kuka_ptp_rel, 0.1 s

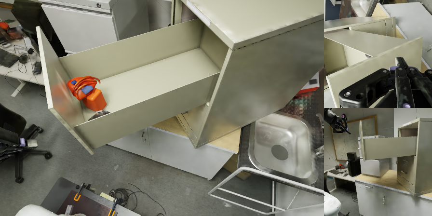R joints 1 -56 6 -101 -28 83 -51, 210 -74 665, 58 -47 -67, -42 52 -74, 0. Camera 168 -448 1099, 51 22 -83, 39 -92 -1

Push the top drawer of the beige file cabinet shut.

PTP_REL {A1 -0.65, A2 0.42, A3 1.56, A4 -1.19, A5 -0.54, A6 0.65, A7 1.95}
GRIP(0.0)
